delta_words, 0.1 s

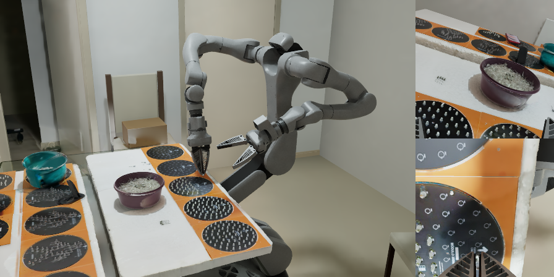R -23 753 1649, 11 96 -27, 94 -1 34, 4. L 76 636 1536, -87 37 -33, -44 -29 85, 119. Camera 840, 0 34 94, 100 0 0

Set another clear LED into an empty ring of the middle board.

R down 3 away 1 tipaway 0 close 4
